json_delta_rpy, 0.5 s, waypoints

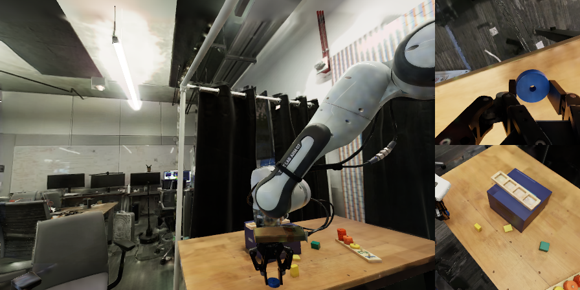R 412 135 49, -2 0 -100, 46 89 -1, 37. Camera -67 520 395, 90 -41 14, -41 -91 -4

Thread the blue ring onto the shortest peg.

{"arm": {"position": {"x": -18.2, "y": -159.8, "z": 39.5}, "rotation": {"roll": 0.1, "pitch": -1.4, "yaw": 0.9}, "grip": 0.00}}
